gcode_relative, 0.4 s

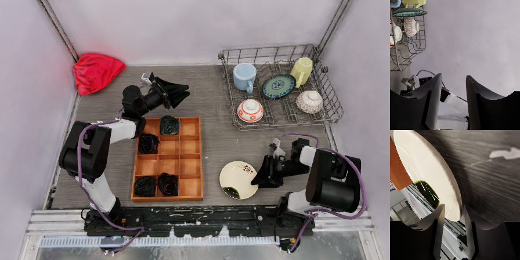R 130 -223 20, 10 70 -71, -14 -69 -71, 25. L 403 41 248, 57 -82 5, 3 8 100, 30. Camera -170 -5 965, 49 1 -87, -1 -100 -2

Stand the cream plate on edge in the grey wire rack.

T1 G91 G1 X-0.4 Y0.4 Z0.3 A0.2 B0.1 C-0.2 S0.0
T2 G91 G1 X0.0 Y0.0 Z0.0 A0.0 B0.0 C0.0 S29.9
